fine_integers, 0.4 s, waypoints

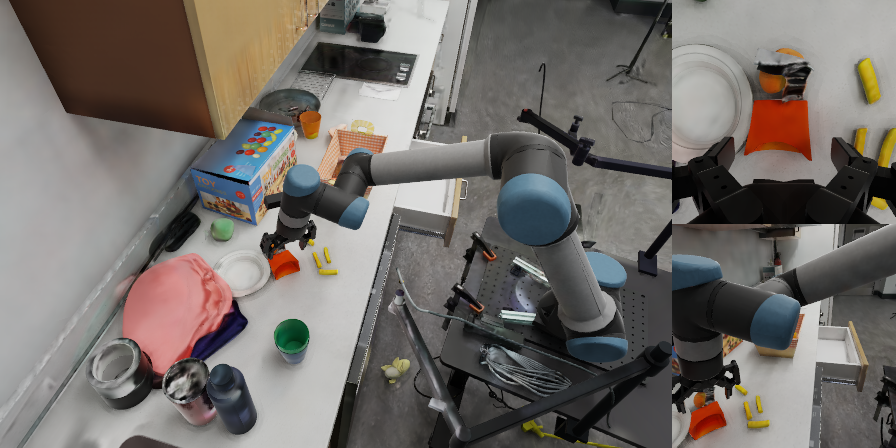R 686 355 271, 23 4 -97, -44 -89 -14, 85. Camera 141 890 1188, 39 -55 -73, -81 -58 0
68617,35518,27050,-29444,7079,-3264,8456

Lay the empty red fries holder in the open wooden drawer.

70082,36088,25242,-30756,7412,-1850,8478
